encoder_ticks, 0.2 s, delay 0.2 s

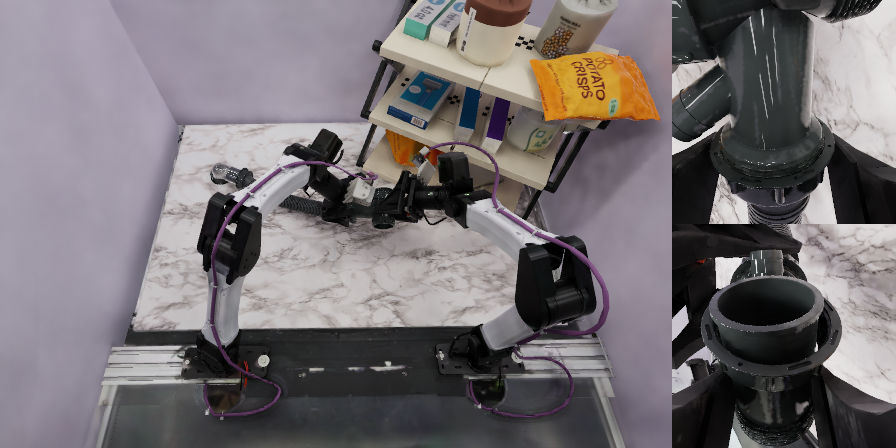R joints 13 89 56 -9 -44 36, 329 -84 159, 35 81 -48, 15 -55 -82, 48. L joints -30 120 102 -53 43 74, 357 -6 112, -15 -69 -71, -94 32 -12, 67. Camera -156 39 940, 50 0 -87, -1 -100 0
2201,3060,2686,1950,1546,2461,48,1704,3413,3205,1444,2532,2885,67

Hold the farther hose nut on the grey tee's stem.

2195,3068,2684,1948,1542,2560,37,1697,3412,3207,1460,2550,2888,59
